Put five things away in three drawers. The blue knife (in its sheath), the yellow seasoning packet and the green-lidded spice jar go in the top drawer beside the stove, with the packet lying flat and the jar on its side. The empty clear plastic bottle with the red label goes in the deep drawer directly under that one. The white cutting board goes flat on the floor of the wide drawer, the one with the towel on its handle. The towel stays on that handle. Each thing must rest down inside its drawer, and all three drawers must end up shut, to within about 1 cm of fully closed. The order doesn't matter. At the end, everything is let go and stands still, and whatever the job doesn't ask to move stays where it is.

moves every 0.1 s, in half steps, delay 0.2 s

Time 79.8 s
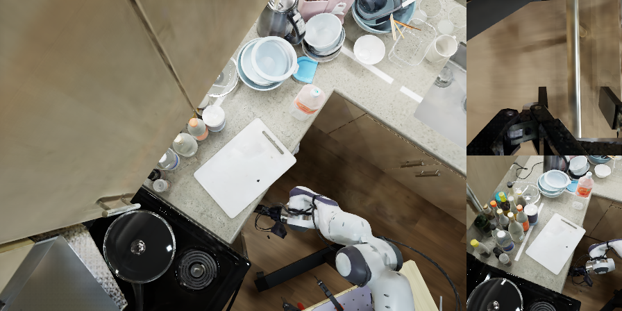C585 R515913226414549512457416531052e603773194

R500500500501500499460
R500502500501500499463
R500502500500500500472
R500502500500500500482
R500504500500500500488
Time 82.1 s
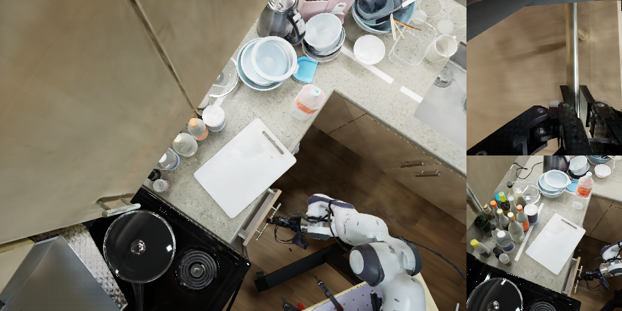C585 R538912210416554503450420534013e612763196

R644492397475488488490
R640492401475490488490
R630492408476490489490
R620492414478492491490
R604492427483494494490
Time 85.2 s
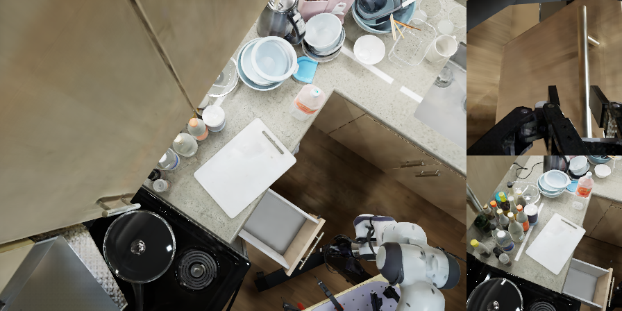C585 R596910173425563481436435541034e629752195

R519402651528484504500
R507412659528496507500
R499424661526504511500
R493438664525518518505
R491446671526530522505
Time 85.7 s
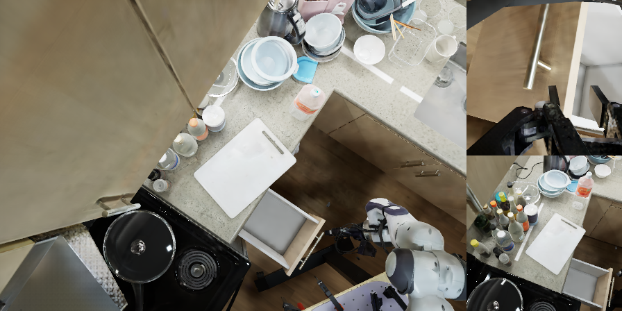C585 R604894200426565487433429521034e629736193

R490452678527538527506
R488454685528542531500e563526488
R486454689531542531500e561536490
R485458690531542531500
R476468690531542531500
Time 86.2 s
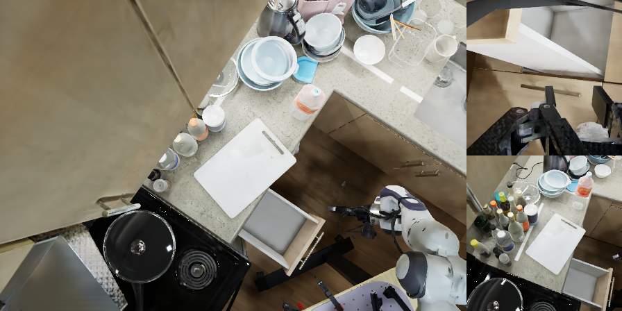C585 R604883228419558511445419520040e635733191

R469476688530542530500
R454486686527542529500
R444494684526542528500
R436502684523542525500
R433508681522542524500
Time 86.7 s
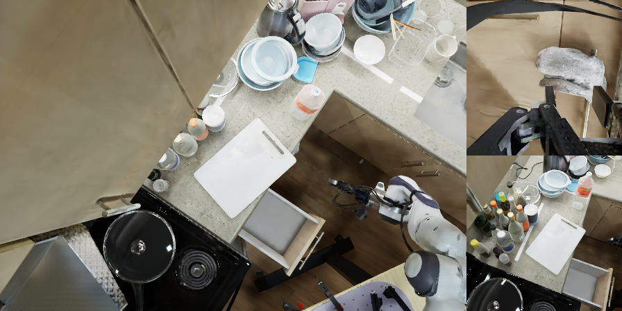C585 R602877259419541541463409518040e641739190

R435516669518538519500
R437520656515534516500
R436526632511526512500
R437526615508518509500
R439528597505512506500
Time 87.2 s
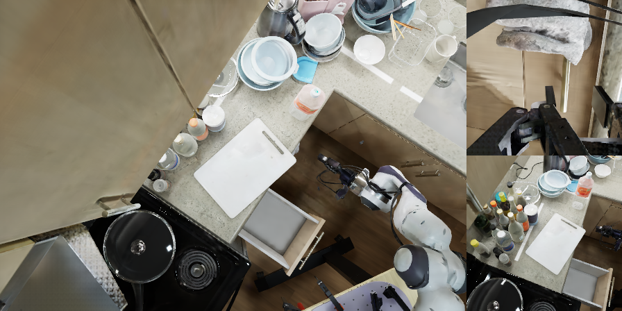C585 R591876286426527562478404515040e639753192

R442526588504508504500
R446524580501506504500
R447522576501506504500
R449518569500506506500
R452516563500506506500
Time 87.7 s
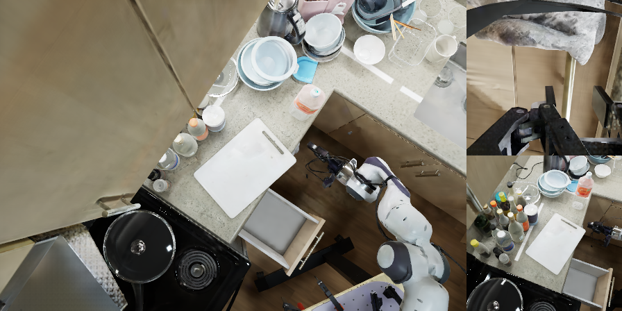C585 R581880299428524566479403513040e631764194

R457514556500506506500
R462512551500506506500
R470510544500506506500e451546496
R474508537500506506500e456538497
R480506529498504504500
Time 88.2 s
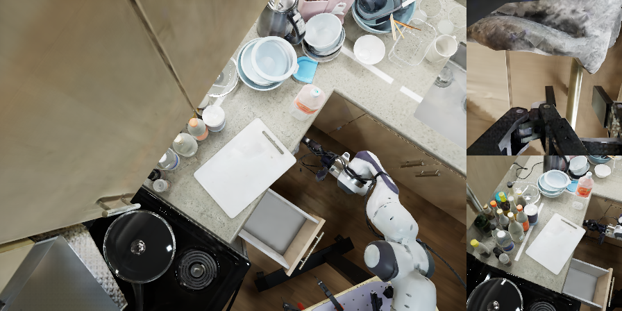C585 R575882306429524566479403512040e625771194

R481502520500502506500
R484498518500502506500
R487498515500504506500
R487500515500504506500
R485500511
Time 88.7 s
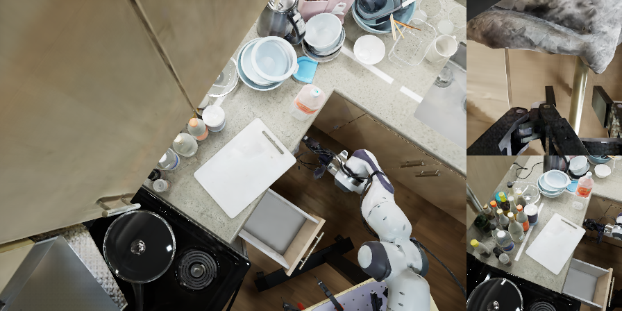C585 R574882308430524567479403513040e621773194

R488500508
R493500504
hold
R504498502
R504498499
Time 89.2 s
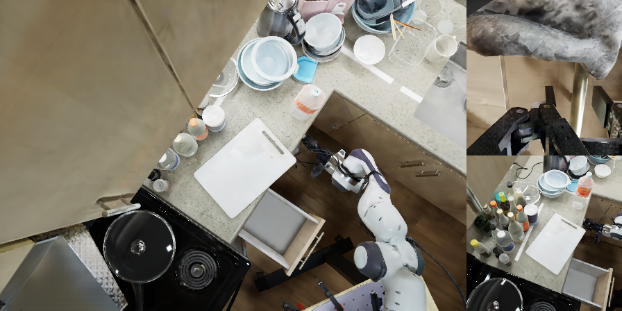C585 R571883310430523568481403513040e619775193

R501496499
R500496497
R500496497
hold
hold
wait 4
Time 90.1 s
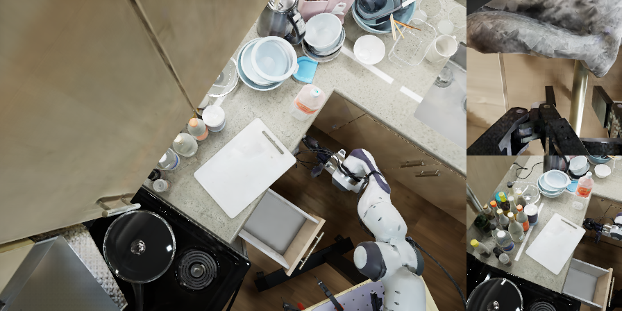C585 R572883310430522568481403513040e619776193

R500500497499498501460
R497500497500498500460
R499500499500498500464
R497500497499498499474
R500502497499500499484
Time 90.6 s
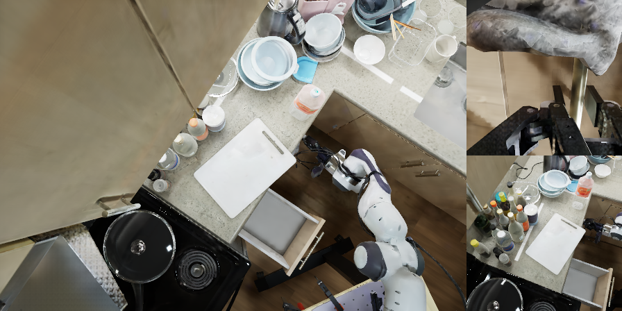C585 R572882310430522568482402513021e619776193

R500506497497500497488
R500506497497500497488
R500506497497500497488
R500506497
R500506497
R500506497
R500506497
R510506488497498497490
R521506481496498496490
R547504462492494494490
R572504445490492493490
R604502424488488490490
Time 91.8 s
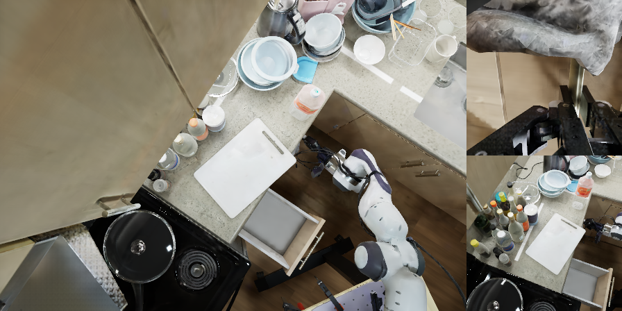C585 R572882310430521568482402513013e620774194

R626500406486486488490
R643500396485484487490
R650498389484484488490
R650498389482484487490
R648496392482486487490
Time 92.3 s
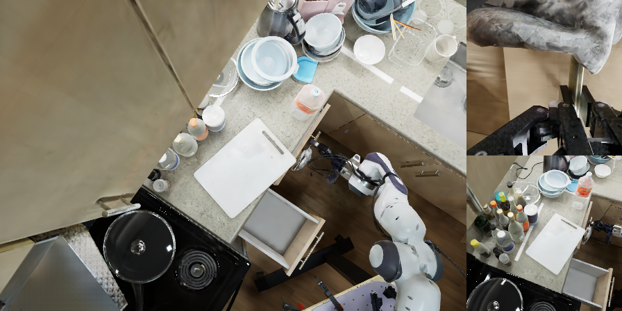C585 R588882299427529561476404517013e629764194

R643496396479484486490
R636496400479484486490
R630496402479482486490
R626496406479482486490
R616496413482484489490
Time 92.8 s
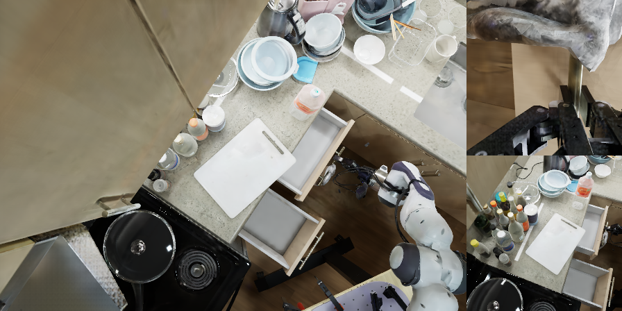C585 R611882283424540552467408523013e638753192

R607496421485486492490
R589496432490490495490
R576496441493492498490
R561496452494494500490
R550496460
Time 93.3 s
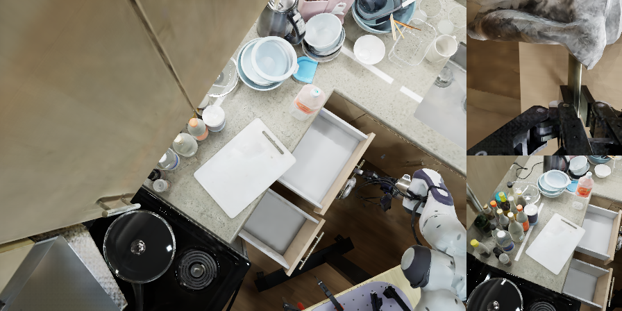C585 R634882266424550541459414529013e645747190

R540496466
R535496470
R531496474
R527496476
R521496481
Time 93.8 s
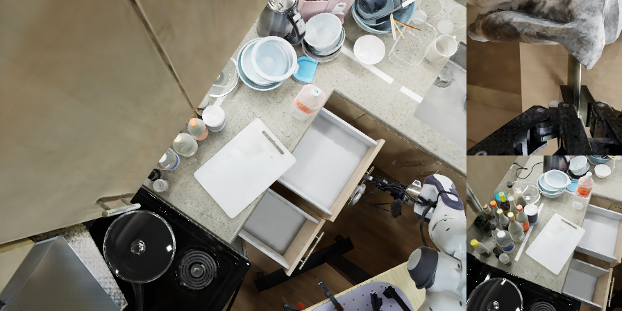C585 R643882260424551540458414531013e649747188

R522496480
R522496480
R522496480
R522496480
R522496480
R522496480
R522496480
R522496480
R522496480
R522494480500496500522
R522494480500496500522
R531486477499496501521
R530474483499496501511
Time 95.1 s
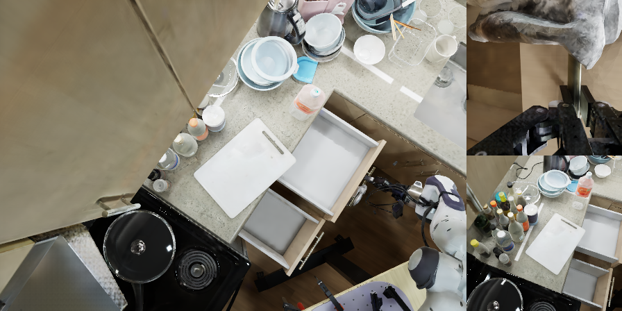C585 R644882259424551540458414531013e649747188

R523446495490502504500
R514418509479506506500
R493382531463512510500
R475354544449516512500
R448342561444520516500
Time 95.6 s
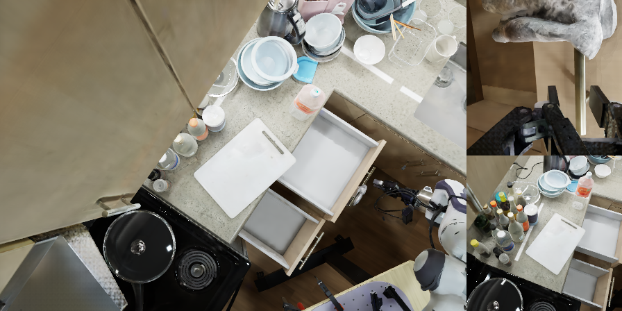C585 R653878254425554538460417539035e651742186

R422342572444522522500
R398354578452524531505
R385370581459526538505
R380382583466528542507
R379386590473532547500
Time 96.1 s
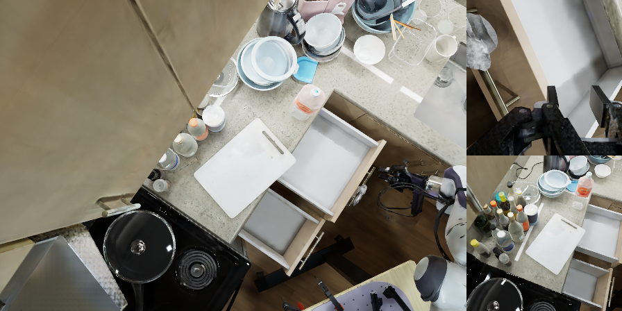C585 R646851266423556531478431569038e642726186

R376384595475534550506
R376380598478534550500
R375376601478534550508
R375372601477534549500
R375372601477534549506e472460488
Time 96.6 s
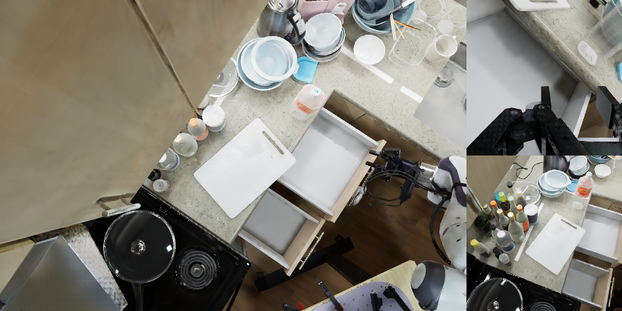C585 R627832281417541538510444582048e637719185

R377374600475534547500e469460487
R380376600475536547506
R384378598475536547500
R385378597474536548506
R384380598474536548500
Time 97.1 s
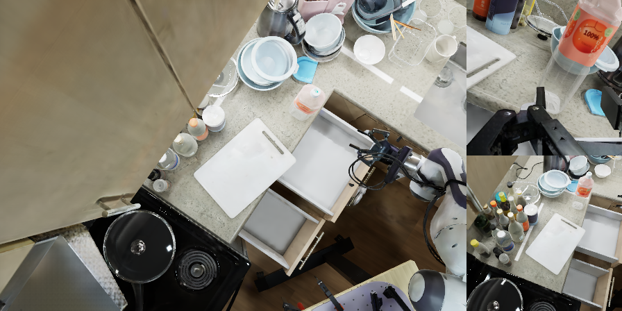C585 R608813296417525549539463584055e632713183

R391388592475534544505
R400396584477530540500
R422416566483522532500
R444432554488518525500
R467454541494512517500
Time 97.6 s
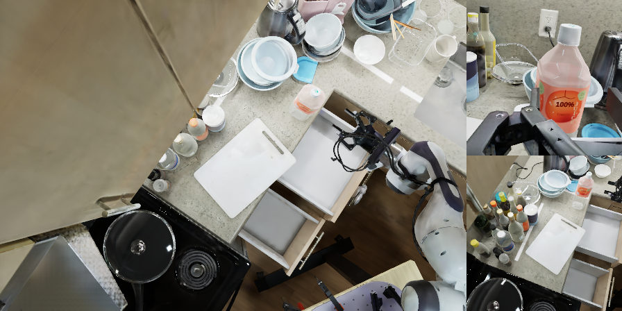C585 R588793313425512565564491576064e624707181

R482468533498508513500
R486476529500506511500
R488478528500504508500
R486478526501504507500
R486478526501504507500
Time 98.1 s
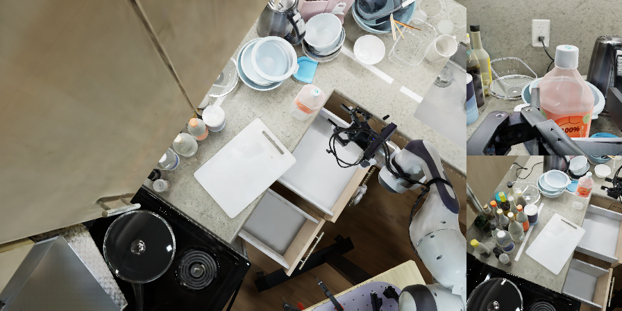C585 R584788315427510568568498573064e622706181

R486482523501504507500
R488490519
R492498512
R497506508
R501508504
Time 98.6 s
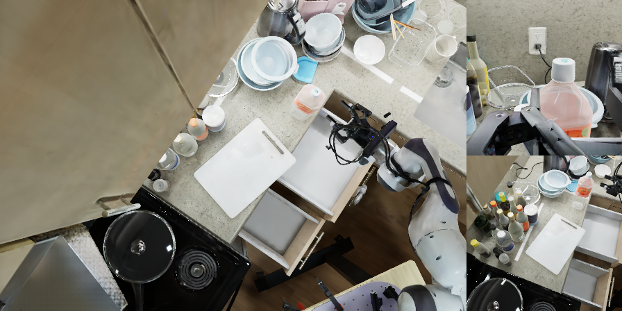C585 R582785318428507569569500572064e622706181

R503506503
hold
hold
hold
R500496497
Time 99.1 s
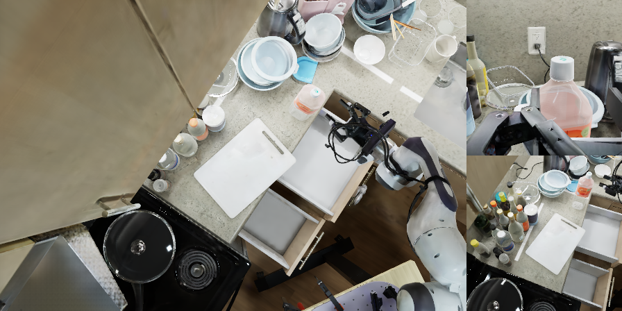C585 R582786319428507569570501572064e621707182

R500498497
R502498496
R502498496
R502498496
R502498496
R502498496
R502498496
R502498496
R500498497
R496500501
R488500505
R475500517
R463502531
R450504546
R441512560
R439516564
R443520566
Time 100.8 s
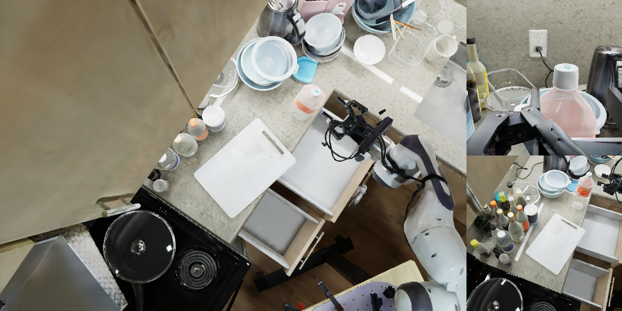C585 R578785321428507569569500572064e620708183

R456518559
R467518552
R478514544
R484512536
R490512528
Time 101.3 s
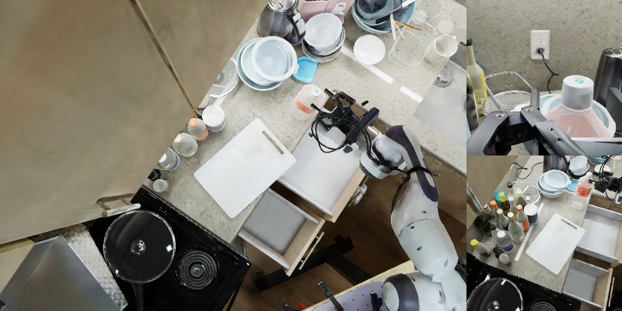C585 R569786329428507569569500573064e616714187

R492512521
R494510517
R492510515
R494510514497500500460
R492510512497500500460
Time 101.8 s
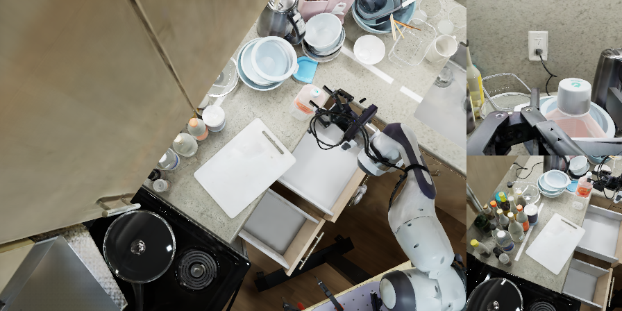C585 R569786331428506569569500572064e615717188

R491510511497500500460
R493510507499500499460
R496506504499500499460
R500502500500500500469
R501502499500500500469
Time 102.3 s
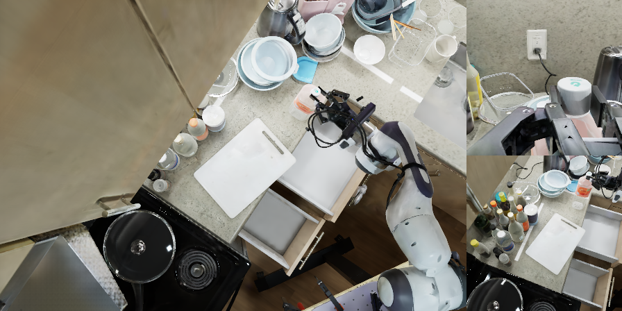C585 R567787332428507569569501572031e615718189

R503502497500498500469
R502502496
R502502496
R502502496
R502502496
R502502496
R502502496
hold
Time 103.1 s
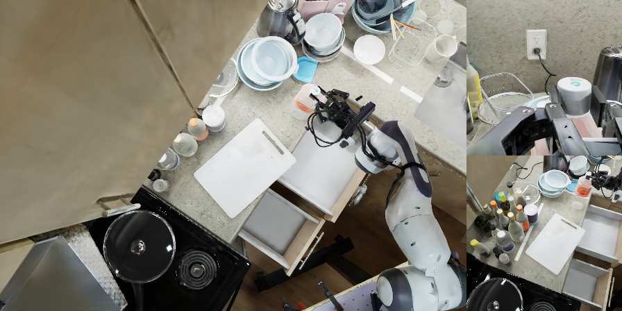C585 R567787333428507569569501572031e615719189

hold
hold
hold
hold
hold
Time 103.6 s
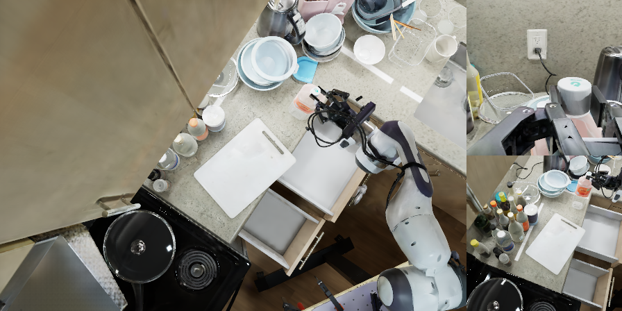C585 R568787333428507569569500572031e615719189

R502490496
R505476493
R507460472502492496490
R508442449502482493490
R507432410502466487490
R504428377504452483490
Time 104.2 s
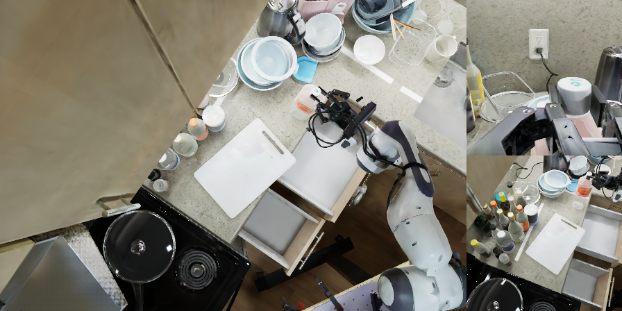C585 R568787332426507567567500574031e616718188

R501440344505440479490
R499454324505432476490
R496466316505428473490
R495470314505428473490
R491472318508426473490
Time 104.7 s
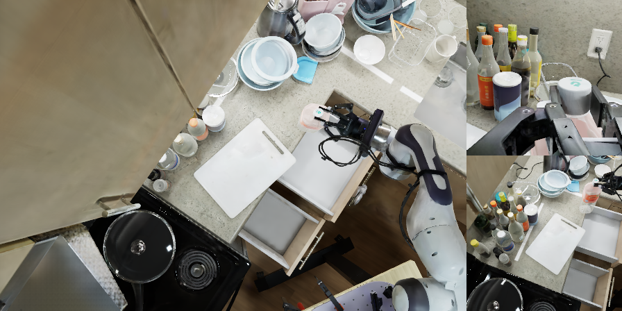C585 R568781309408516536535490593031e620709183

R489472323508426473490
R490480330512426475490
R491488337517424477490
R491500343522422480490
R489510350523420481490
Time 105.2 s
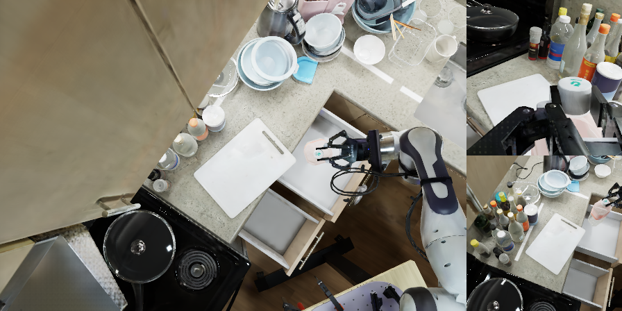C585 R567782275406531487482487598031e621703179

R488516357525418483490
R489520361526418484490
R489520364526416484490
R489518364528416486490
R489520361526416487490
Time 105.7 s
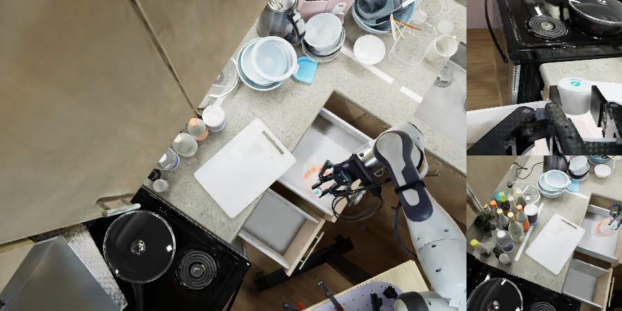C585 R567789244430545445433485573031e616701178

R490522357525416488490
R496532360522416488490
R499544365520416490490
R504564377519414491490
R506578386516414491490
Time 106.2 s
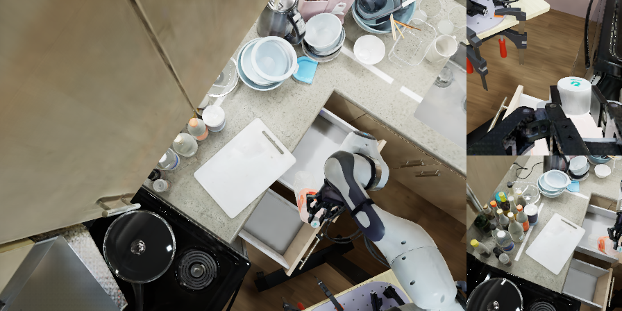C585 R566797221469556423405489529031e606698174

R509588394514416492490
R510594401513416493490
R508602420513422499490
R505610438514428503490
R500626465515438511490
